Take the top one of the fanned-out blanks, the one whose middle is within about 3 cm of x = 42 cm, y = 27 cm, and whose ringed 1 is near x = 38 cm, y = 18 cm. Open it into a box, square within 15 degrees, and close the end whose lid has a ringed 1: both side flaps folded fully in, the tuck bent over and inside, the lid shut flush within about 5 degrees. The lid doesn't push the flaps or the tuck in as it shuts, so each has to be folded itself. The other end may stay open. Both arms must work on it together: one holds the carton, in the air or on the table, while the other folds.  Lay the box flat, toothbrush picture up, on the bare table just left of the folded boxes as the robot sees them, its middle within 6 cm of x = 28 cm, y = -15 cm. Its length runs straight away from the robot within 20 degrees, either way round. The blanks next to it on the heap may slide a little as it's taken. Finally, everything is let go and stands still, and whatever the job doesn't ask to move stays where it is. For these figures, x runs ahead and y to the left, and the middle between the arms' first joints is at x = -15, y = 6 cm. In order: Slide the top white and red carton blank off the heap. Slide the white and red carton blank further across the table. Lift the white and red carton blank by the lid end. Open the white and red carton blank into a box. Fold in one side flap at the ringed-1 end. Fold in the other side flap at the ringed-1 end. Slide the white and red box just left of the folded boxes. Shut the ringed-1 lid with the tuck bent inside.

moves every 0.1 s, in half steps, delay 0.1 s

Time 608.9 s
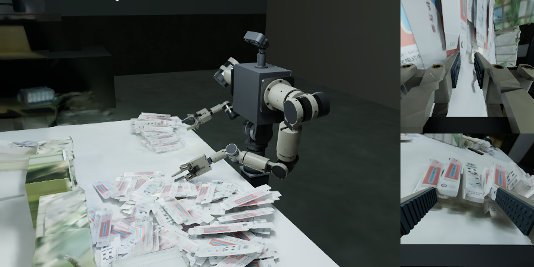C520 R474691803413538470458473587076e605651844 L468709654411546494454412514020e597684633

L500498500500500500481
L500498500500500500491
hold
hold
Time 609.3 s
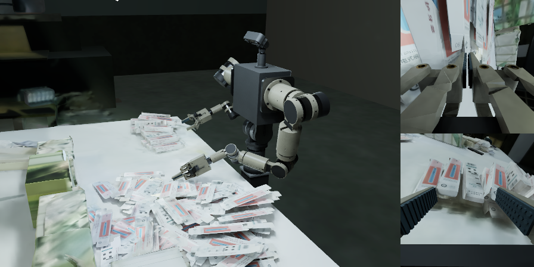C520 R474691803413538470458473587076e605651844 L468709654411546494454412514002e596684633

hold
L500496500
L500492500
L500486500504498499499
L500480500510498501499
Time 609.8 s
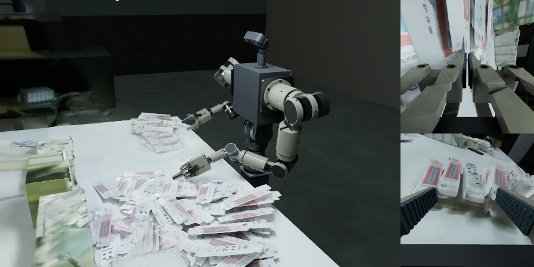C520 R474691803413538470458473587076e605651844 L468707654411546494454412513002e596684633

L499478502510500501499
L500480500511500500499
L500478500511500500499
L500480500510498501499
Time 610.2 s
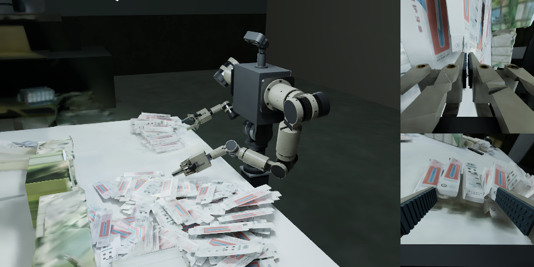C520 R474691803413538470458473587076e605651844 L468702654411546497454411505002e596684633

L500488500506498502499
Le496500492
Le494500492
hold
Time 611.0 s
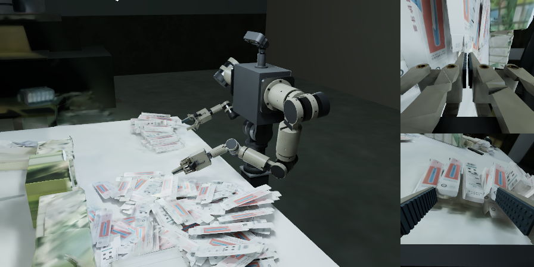C520 R473692803413538470458473587076e604652845 L468700655411546500454411502002e595684631

R489496477 L509486512509508499499
R489498477e472518524 L509486512509510499499
R488498474501500498500e468520531 L510486514509510499499
R489498477 L509486512506508500499e508502496
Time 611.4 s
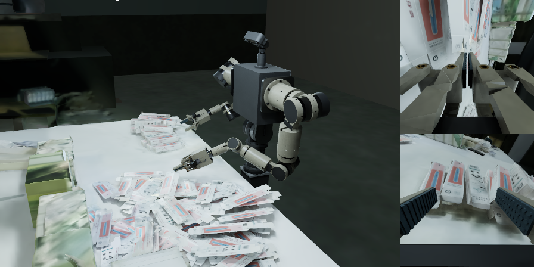C520 R471691798413539470458473587076e600656846 L471697658412546510453412498002e596685627

R490496475 L509486512506510500499e508502496
R490496475 L512488515509510499499
R489496477e470520513 L510488512509510499499
R489498477e467522516 L510488512509510499499
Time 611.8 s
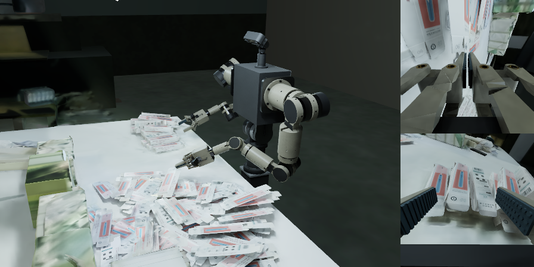C520 R469691793413539470458473587076e595660847 L472695661413546519453412496002e597685625

R490498473499498497500 L510488514506510500499e505500493
R490498475 L510490514504508499499e505500498
R490496475 L512492515507508498499
R490496475 L512492515506510500499
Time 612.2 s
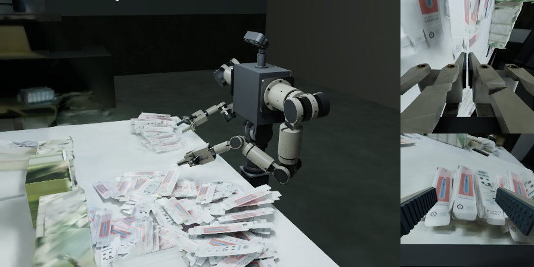C520 R466691788414540469457474587076e588665849 L475692665416545529451413494002e597685622

R491498478501500498500 L510492512504510499499
R492498476e464522500 L512494515504510499499
R490496473499500497500e460524500 L513494517504510499499e504500499
R492498476 L512496515503508499499e502500505
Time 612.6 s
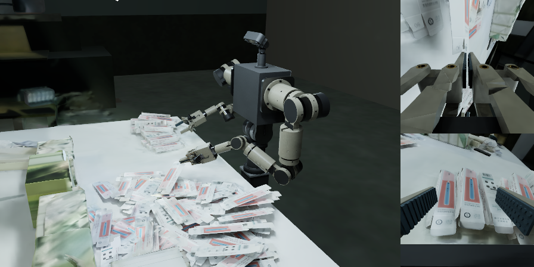C520 R464691782414542470457475587076e582670846 L478691668418544537451413495002e597685618

R492496474499500497500 L512494515504508499499
R495498473500500494500 L513496517504510499499
R494496475e455522495 L512498515503508499499
R494496475499500496500e450520497 L512498515503508499499
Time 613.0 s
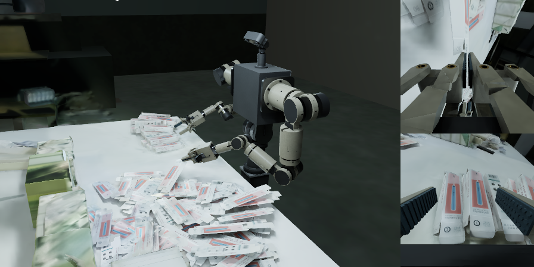C520 R463690778416544470457476587076e576674843 L480690671421544543450414495002e597685616

R495498473498500493500 L513498517503510499499
R495496473498500493500 L514498515501508498499e501500503
R497498473500500494500 L512498515500508500499e504502508
R497498471498500493500e450518484 L512498519502508501499
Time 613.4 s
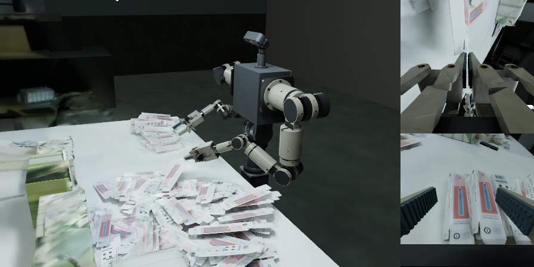C520 R462690772418549470456479587076e566679838 L484689676425544549448414497002e597684615

R499498474499500491500e444516491 L514500515503508499499
R499494474500498494500 L514500515503508499499
R499496472499500491500 L512500515500508500499
R501498475500500489500 L512500515500508500499
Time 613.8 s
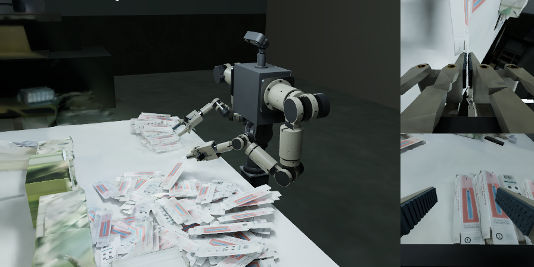C520 R462690766422555470455483587076e557682832 L486689679428543555447415498002e597684613

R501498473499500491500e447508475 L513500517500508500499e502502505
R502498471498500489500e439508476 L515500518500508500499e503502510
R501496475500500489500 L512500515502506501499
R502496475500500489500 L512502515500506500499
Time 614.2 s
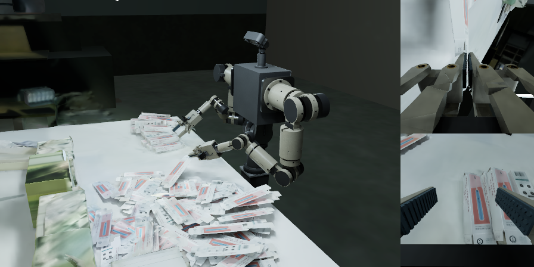C520 R463691761427562470454487588076e547684824 L489689683431543559448415501000e597684613

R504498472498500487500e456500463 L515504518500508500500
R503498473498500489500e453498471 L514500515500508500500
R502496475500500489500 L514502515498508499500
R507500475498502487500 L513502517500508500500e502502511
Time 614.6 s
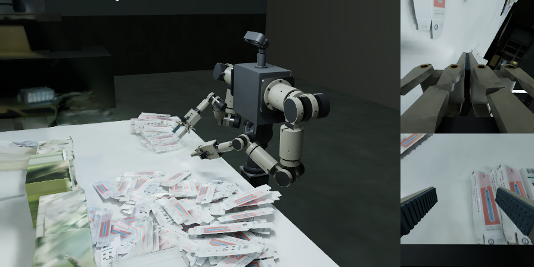C520 R464691756433568470453492588076e540684816 L492690686435543562447415503000e597684612

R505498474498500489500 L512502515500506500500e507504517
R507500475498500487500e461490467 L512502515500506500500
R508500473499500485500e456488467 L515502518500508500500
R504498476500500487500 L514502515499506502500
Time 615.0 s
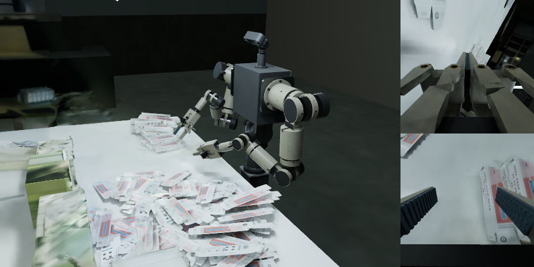C520 R466691750442576470452499588076e534682806 L495690690439543566447415506000e597685614

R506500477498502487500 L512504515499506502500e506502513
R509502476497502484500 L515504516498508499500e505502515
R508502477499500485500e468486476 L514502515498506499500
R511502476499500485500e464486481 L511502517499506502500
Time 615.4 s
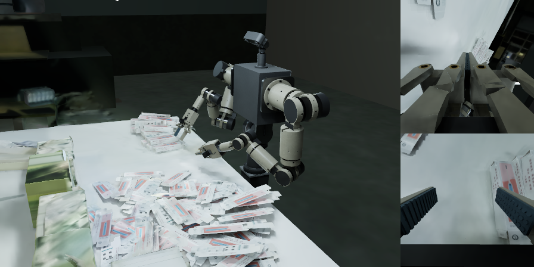C520 R468692745450581470453504588076e529679799 L498691693441543568448415509000e598685615

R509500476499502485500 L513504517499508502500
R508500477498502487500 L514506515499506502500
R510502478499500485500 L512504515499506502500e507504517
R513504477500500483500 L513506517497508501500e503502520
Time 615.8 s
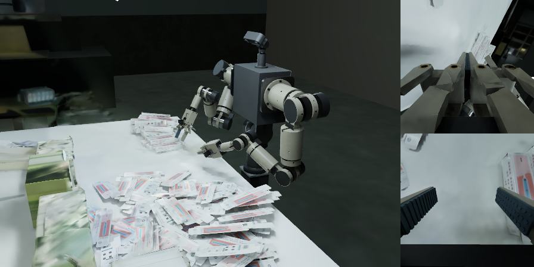C520 R470693740460586470454510588076e524676794 L500691697444543571450414512000e598685615

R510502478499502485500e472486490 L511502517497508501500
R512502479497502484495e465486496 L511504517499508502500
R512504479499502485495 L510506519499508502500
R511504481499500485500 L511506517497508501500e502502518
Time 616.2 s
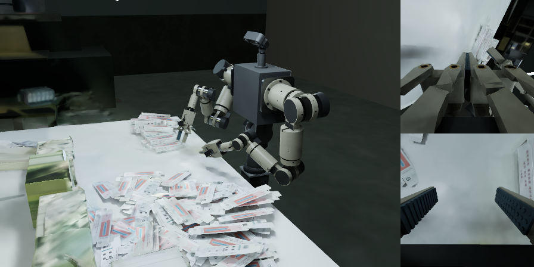C520 R473694735471591469457516589074e519673790 L503692701448543574452414516000e598685617

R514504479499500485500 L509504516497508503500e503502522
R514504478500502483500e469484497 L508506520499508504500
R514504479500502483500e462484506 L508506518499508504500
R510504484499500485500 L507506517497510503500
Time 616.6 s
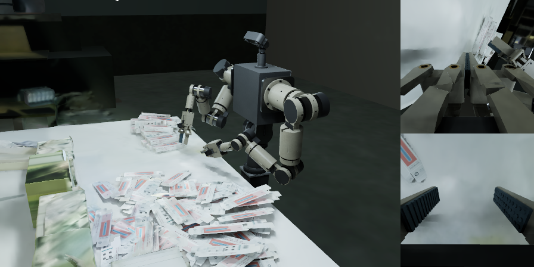C520 R477695730483593469460522589072e515669787 L505693705452543576455413520000e597685619

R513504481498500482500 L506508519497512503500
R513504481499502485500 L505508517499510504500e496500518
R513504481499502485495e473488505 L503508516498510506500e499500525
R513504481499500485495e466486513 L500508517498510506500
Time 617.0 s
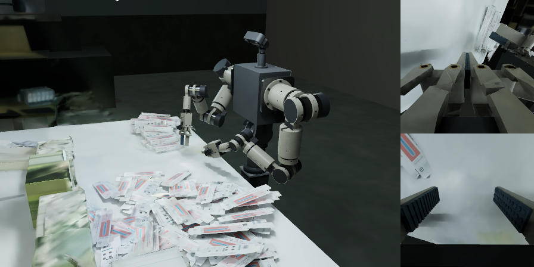C520 R481696725497595467464529589071e511666785 L506695709458543580460412525000e595684620

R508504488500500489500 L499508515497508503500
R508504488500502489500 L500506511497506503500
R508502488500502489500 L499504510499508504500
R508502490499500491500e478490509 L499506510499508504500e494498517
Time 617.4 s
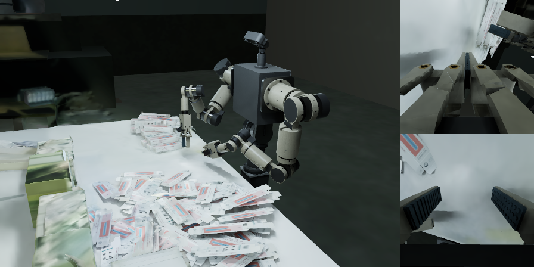C520 R482697723504594467467532589068e507664786 L506697712461543581463412529000e593684621

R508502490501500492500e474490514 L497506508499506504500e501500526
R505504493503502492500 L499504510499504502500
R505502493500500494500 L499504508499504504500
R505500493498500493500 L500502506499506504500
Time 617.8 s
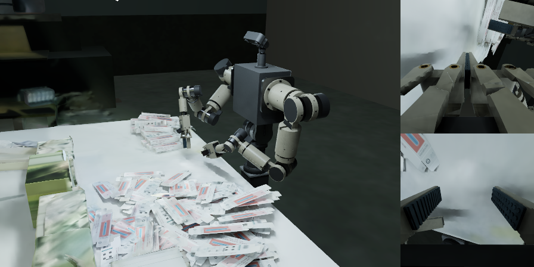C520 R484697721510594468469534589068e504663787 L506698714463543583466411531000e592683624

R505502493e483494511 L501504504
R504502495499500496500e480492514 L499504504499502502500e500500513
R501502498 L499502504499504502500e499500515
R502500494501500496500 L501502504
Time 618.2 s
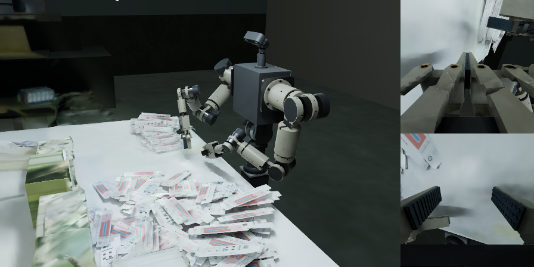C520 R485698720514593467470536589068e502661788 L506698715465543583469411532000e591683624

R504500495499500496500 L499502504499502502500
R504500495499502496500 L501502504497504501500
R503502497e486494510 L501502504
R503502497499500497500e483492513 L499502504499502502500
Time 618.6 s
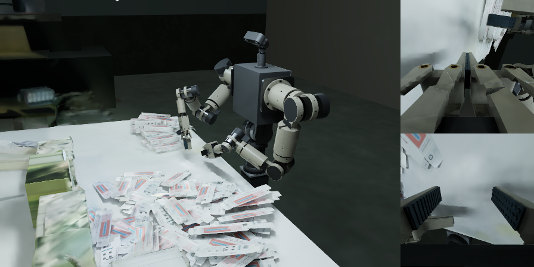C520 R486698718517593467472537589068e501661788 L506699716467543584470411534000e589683625

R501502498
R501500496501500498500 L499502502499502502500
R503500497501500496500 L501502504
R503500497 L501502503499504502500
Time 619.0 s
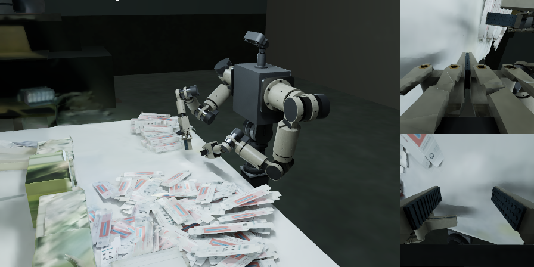C520 R487698718518593467473537589068e499660789 L505699717467543584471411534000e589682625

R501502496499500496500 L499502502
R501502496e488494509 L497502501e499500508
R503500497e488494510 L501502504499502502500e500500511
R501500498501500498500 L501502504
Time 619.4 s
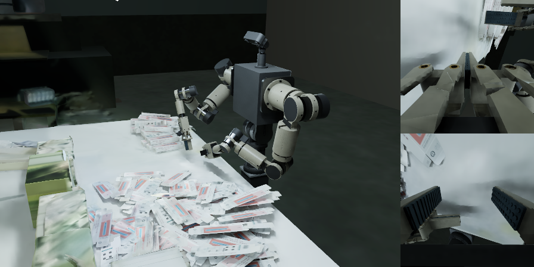C520 R487698717521592467474538589068e498659789 L505700717468543585473410535000e588682626

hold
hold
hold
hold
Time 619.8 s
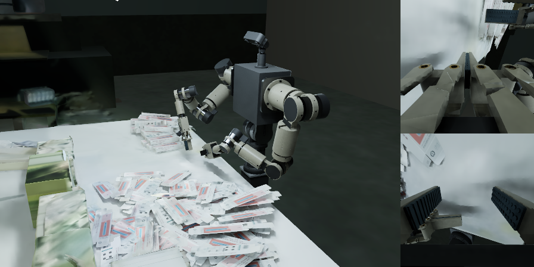C520 R487698717522592467474538589068e497658789 L505700717468543585473410535000e588682625

R499504491501494504495 L504496489500502500514
R498506482501486509495 L507490479500502500506
R498504487501488509500 L504492482
R498504487501488509500 L506492483
R498506482500484511500 L508490477
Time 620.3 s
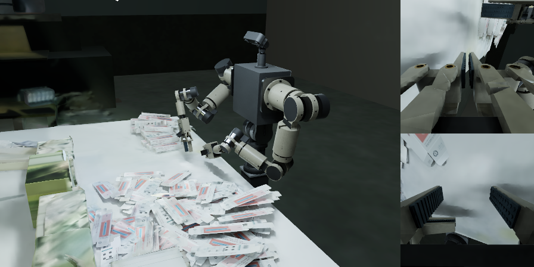C520 R487699713518593469463535586064e497656787 L507698714469543585474410536003e589682623

R497504484499488508500 L507492481
R496504486501488509500 L507492481500498500505
R497506484502486511500 L507490479500498500505
R499504485501488509500e491486495 L508492484500500500505
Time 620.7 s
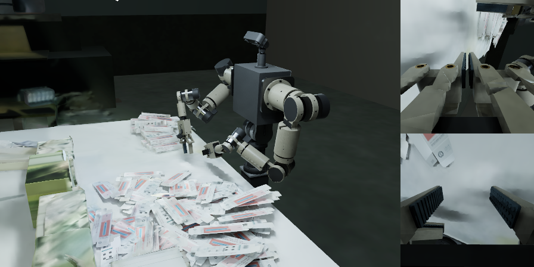C520 R486700710515595471453532582064e497654785 L508696710469543585474410535004e590683620

R497504484501488509500e491484497 L507492481500500500505
R495506485500486511500 L508490477
R498504487501488509500 L506490483
R496504486501488509500 L506492483
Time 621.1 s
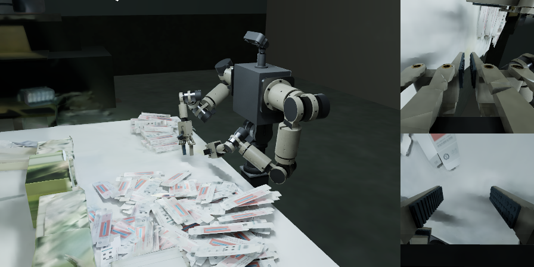C520 R486701706510596473442527576064e496651782 L510693705468543585474410535008e591683616

R496506482501484509500 L508490477
R499504485502488507500 L507492481
R499504485501488509500 L507492481
R497506484500486511500 L507490479
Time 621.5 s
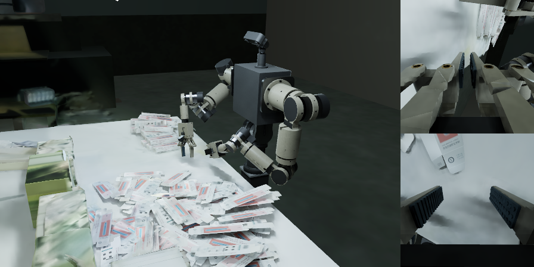C520 R485702703507596475433523571064e497649780 L511692701468543585474410535008e592683614

R496504486501488509500 L506492483
R496504486501488509500 L506492483499500497506
R498504487501490509500 L506492483499500497506
R500504489500490506500 L503492484
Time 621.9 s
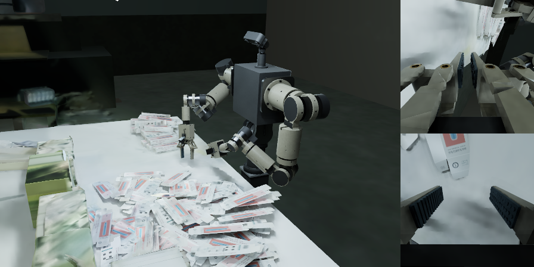C520 R485704699502597476425517563064e498648777 L513689697469543585473411536013e593683611

R497502490501490504500 L503494486
R497502490501492504500 L504494489
R499502491500494506500 L504494489
R498502493500494506500 L503496491
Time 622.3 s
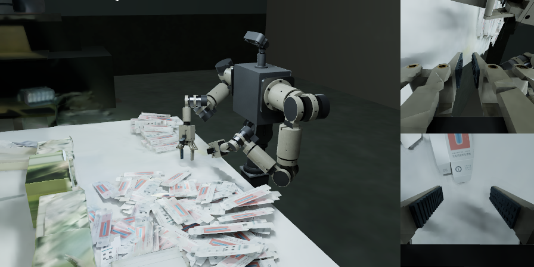C520 R484704697500597476420514559064e498647776 L514688695469543585473411536013e593682608

R499502491501494504500 L503496491e501496479
R500502494501494503500e495488496 L503496491e500496477
R499502496501494503500e492490499 L503498492
R497502497 L502498494
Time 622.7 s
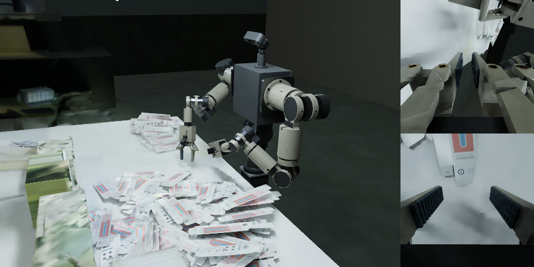C520 R484704696498597476417512555064e498645775 L515687693469543585473411536013e593682605

R499502496501498503500 L502498494500500500505
R499502496501496504500 L502498494500500500505
R499500496 L501498496
R499502497499496502500 L501498496
